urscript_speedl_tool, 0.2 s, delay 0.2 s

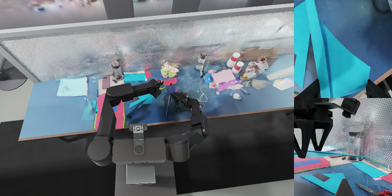R 182 1162 669, -89 -25 38, 40 -2 92, 0. L 36 1147 650, 0 100 0, 73 0 -68, 53. Camera 1314, -2 88 48, 100 2 0

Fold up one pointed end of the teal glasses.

speedl(in_tool([-0.057, 0.053, 0.132, 0.00, 0.02, -0.01]), a=5) # right
rq_move(255) # right
speedl(in_tool([0.000, 0.000, 0.000, 0.00, 0.00, 0.00]), a=5) # left
rq_move(124) # left
